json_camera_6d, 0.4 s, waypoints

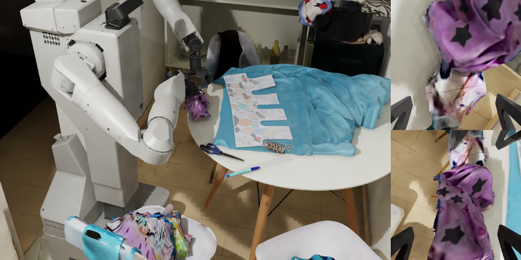R -34 -146 2081, 26 27 93, 93 -34 -16, 89. L 10 -205 2215, 8 93 35, -96 16 -22, 89. Camera 1140, 0 -83 -56
{"right": {"position": [-0.034, -0.146, 2.081], "rotation": [-0.274, -0.899, 0.342, 0.926, -0.342, -0.157], "gripper": 0.089}, "left": {"position": [0.010, -0.205, 2.215], "rotation": [0.262, 0.322, -0.910, -0.962, 0.161, -0.220], "gripper": 0.089}}

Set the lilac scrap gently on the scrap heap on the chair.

{"right": {"position": [-0.032, -0.145, 2.082], "rotation": [-0.279, -0.898, 0.340, 0.925, -0.346, -0.157], "gripper": 0.090}, "left": {"position": [0.006, -0.177, 2.230], "rotation": [0.259, 0.324, -0.910, -0.964, 0.150, -0.221], "gripper": 0.089}}
